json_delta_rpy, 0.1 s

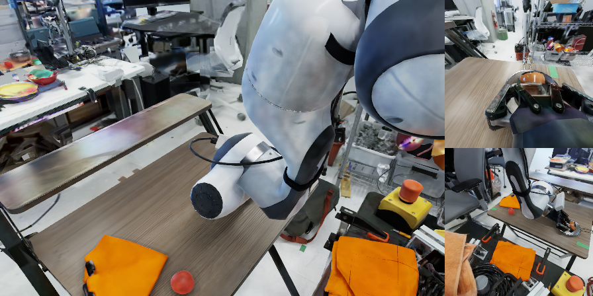R 618 -169 26, 21 -86 -46, -97 -24 1, 60. Camera 271 405 562, 53 -63 -56, -77 -64 0

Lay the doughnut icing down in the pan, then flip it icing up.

{"arm": {"grip": 0.81}}
